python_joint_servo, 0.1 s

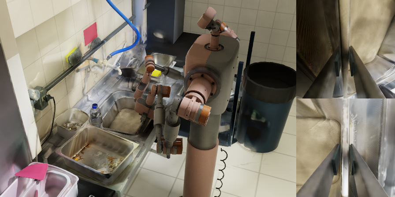R joints 130 -88 -122 -89 6 107 28, 489 -195 -2, 36 -11 -93, 1 -99 12, 15. L joints -100 -107 158 -97 9 101 -156, 368 -16 -15, 28 -17 -95, 96 2 28, 13. Camera -251 1455 1240, 31 -77 -56, -93 -37 0
right.servo_j([2.277, -1.531, -2.124, -1.545, 0.113, 1.863, 0.484])
right.gripper.move(0.015)
left.servo_j([-1.744, -1.867, 2.754, -1.695, 0.157, 1.768, -2.724])
left.gripper.move(0.013)

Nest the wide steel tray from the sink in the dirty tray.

right.servo_j([2.332, -1.562, -2.110, -1.588, 0.100, 1.973, 0.500])
right.gripper.move(0.011)
left.servo_j([-1.734, -1.870, 2.817, -1.786, 0.282, 1.836, -2.691])
left.gripper.move(0.000)
